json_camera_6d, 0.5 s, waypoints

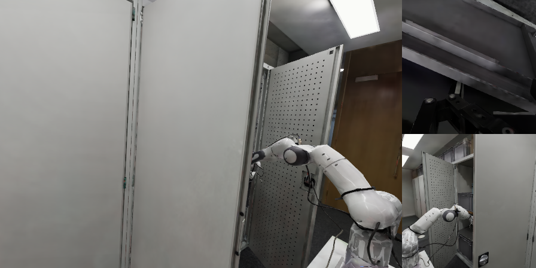R 313 438 1361, -25 89 38, -48 23 -85, 86. Camera 835, 9 -99 -9
{"arm": {"position": [0.313, 0.438, 1.361], "rotation": [0.839, 0.396, -0.372, -0.483, 0.229, -0.845], "gripper": 0.086}}

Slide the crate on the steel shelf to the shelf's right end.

{"arm": {"position": [0.364, 0.442, 1.423], "rotation": [0.799, 0.422, -0.429, -0.547, 0.211, -0.810], "gripper": 0.086}}
